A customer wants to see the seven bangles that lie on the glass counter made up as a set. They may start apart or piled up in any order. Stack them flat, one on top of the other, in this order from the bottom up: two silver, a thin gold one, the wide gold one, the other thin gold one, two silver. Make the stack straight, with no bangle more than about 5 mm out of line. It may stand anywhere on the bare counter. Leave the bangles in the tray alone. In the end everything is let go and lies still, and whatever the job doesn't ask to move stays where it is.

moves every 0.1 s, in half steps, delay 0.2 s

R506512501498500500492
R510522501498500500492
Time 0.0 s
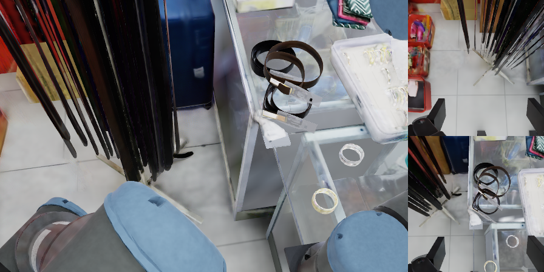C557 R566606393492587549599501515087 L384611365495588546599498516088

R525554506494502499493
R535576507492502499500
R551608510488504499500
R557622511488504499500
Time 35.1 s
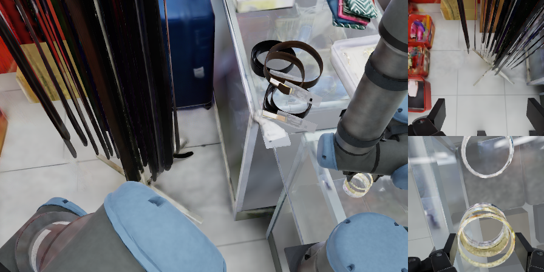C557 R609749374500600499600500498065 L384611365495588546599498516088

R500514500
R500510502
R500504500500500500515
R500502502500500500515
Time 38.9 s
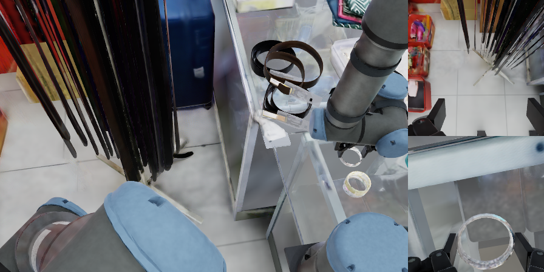C557 R610758399500600499600500498065 L384611365495588546599498516088

R495432434
R494450400
R493476388
R494490406
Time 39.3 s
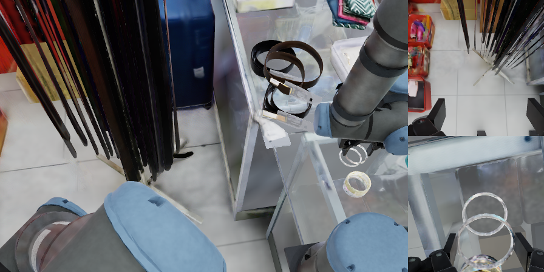C557 R610748391500600499600500498065 L384611365495588546599498516088

R497500436
R499502458
R501502486
R500502494
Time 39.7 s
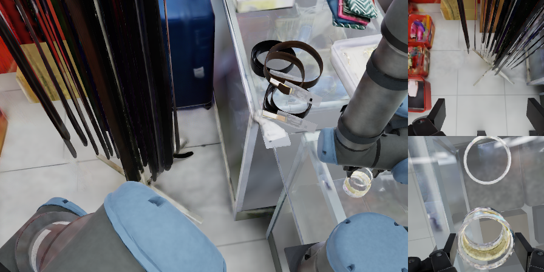C557 R609746375500600499600500498065 L384611365495588546599498516088

hold
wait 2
R502506502
R502512500
R502518500
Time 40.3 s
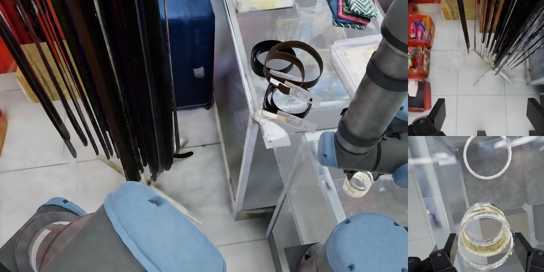C557 R608746374500600500600500498065 L384611365495588546599498516088

R500516502
R500512502
R500508502
R500504500500500500515
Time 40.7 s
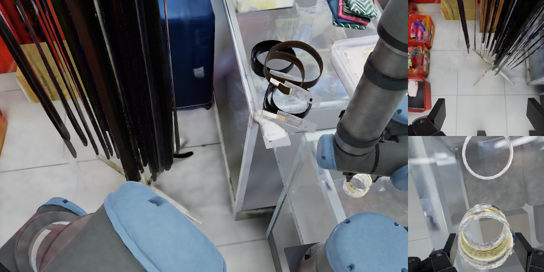C557 R609749374500600500600500498065 L384611365495588546599498516088

R500502502500500500515
R500500502500500500515
R500500502500500500506
hold
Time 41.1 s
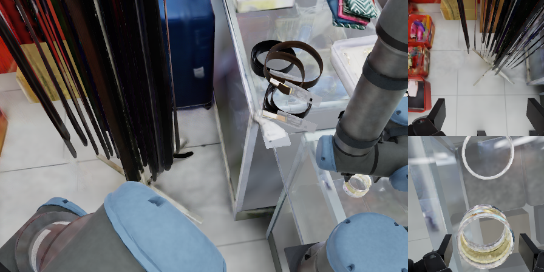C557 R609750374500600500600500498077 L384611365495588546599498516088

hold
R500490500
R500480500
R502472530
R505472558
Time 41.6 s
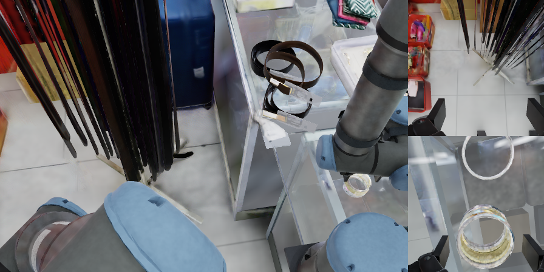C557 R609749374500600500600500498080 L384611365495588546599498516088

R508486598
R507498614
R506532602
R504556574
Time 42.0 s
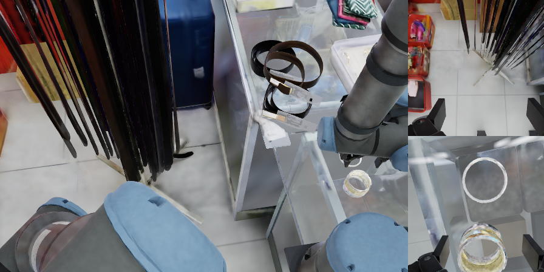C557 R610746389500600500600500498080 L384611365495588546599498516088

R503568536
R502562520
R500544504
R500530502
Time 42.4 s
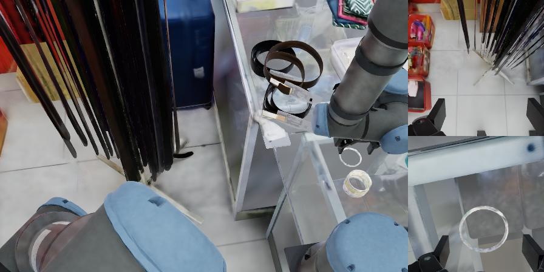C557 R611756398500600500600500498080 L384611365495588546599498516088

R500512500
R500506500
hold
hold
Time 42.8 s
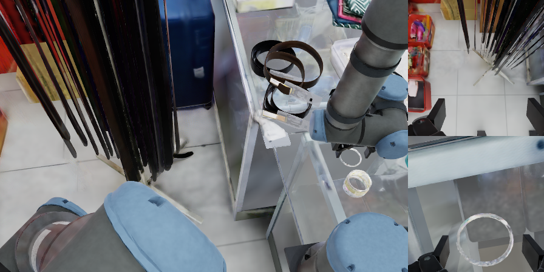C557 R611760399500600500600500498080 L384611365495588546599498516088

R498504500
R498508498
R498506498500500500476
R500502500500500500476
R500500500500500500477
R500500500500500500492
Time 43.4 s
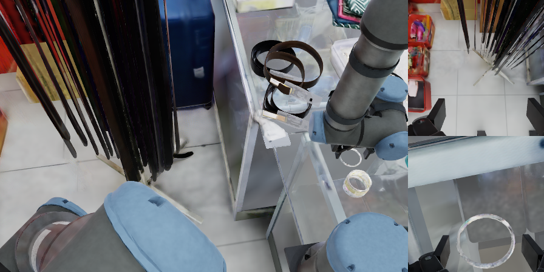C557 R610761399500600500600500498072 L384611365495588546599498516088

R500498498500500500492
R500498500500500500492
hold
hold
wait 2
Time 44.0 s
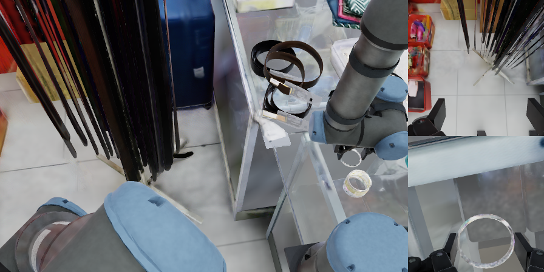C557 R610761398500600499600500498064 L384611365495588546599498516088

R500486500
R500476500
R499446490
R499426482
R495420440
R494432406
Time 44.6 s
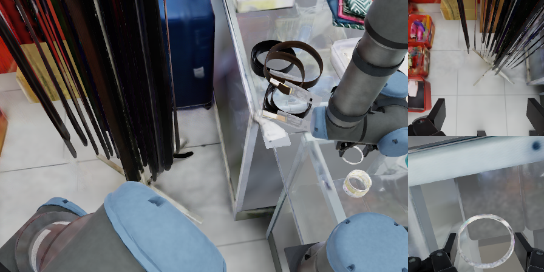C557 R610752397500600500600500498064 L384611365495588546599498516088

R493464386
R494486400
R496504428
R498504452
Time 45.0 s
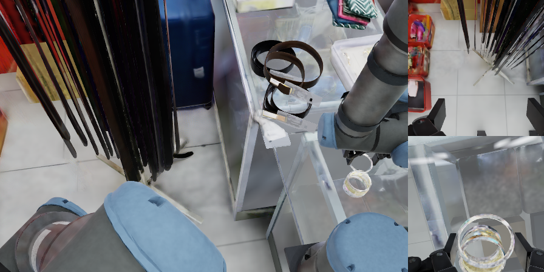C557 R609744382500600500600500498064 L384611365495588546599498516088

R500504480
R499504490
hold
hold
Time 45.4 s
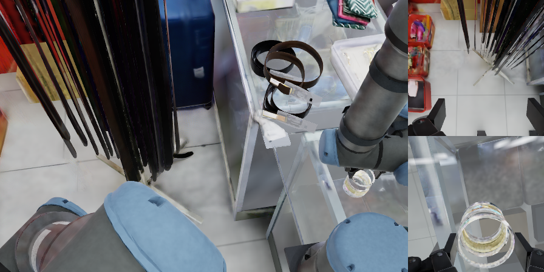C557 R609744374500600500600500498064 L384611365495588546599498516088

hold
R500508498
R500514498
R500520498
R500518500
R500514500
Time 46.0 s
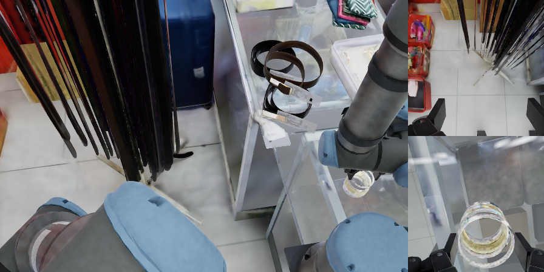C557 R609746374500600500600500498064 L384611365495588546599498516088

R500508500
R500504500500500500516
R500502500500500500516
R500502500500500500516
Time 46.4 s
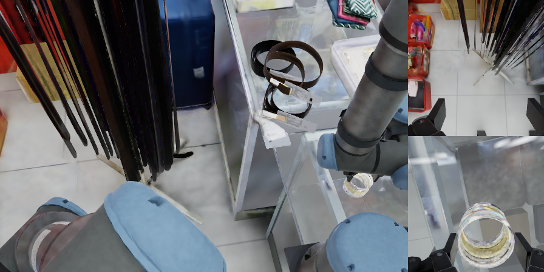C557 R609748374500600500600500498064 L384611365495588546599498516088

R500502500500500500506
hold
hold
hold
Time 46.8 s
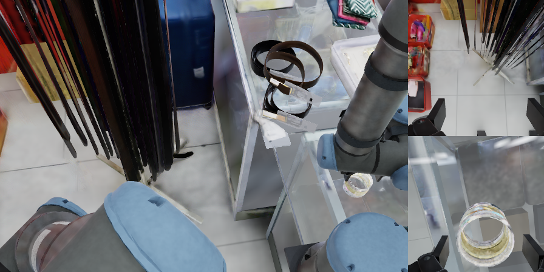C557 R609748374500600500600500498080 L384611365495588546599498516088

R500486500
R500472500
R500432506
R499404508
R496382522
R495386531
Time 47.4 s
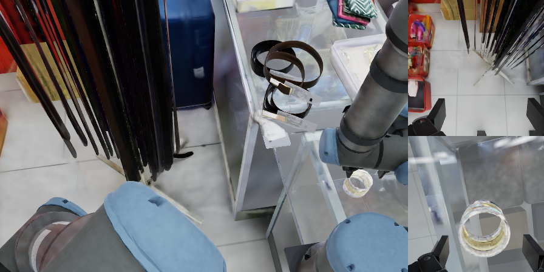C557 R609741374500600499600500498080 L384611365495588546599498516088

R495416533
R496444524
R497478512
R499488506
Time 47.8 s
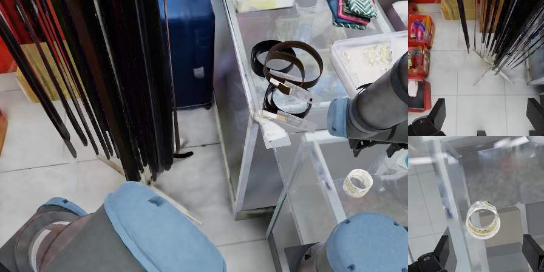C557 R608723379500600499600500498080 L384611365495588546599498516088

hold
hold
hold
hold
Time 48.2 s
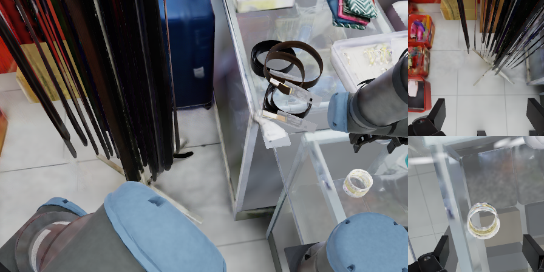C557 R608721380500600500600500498080 L384611365495588546599498516088

hold
hold
hold
hold
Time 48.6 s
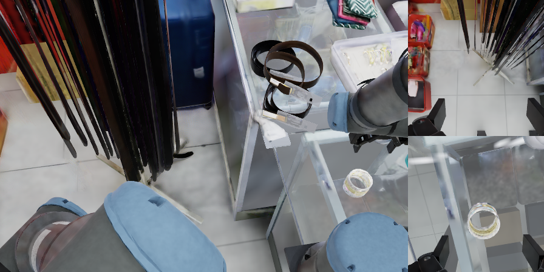C557 R608721380500600500600500498080 L384611365495588546599498516088

hold
hold
hold
hold
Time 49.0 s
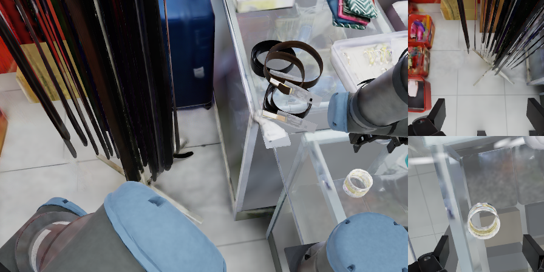C557 R608721380500600500600500498080 L384611365495588546599498516088

done
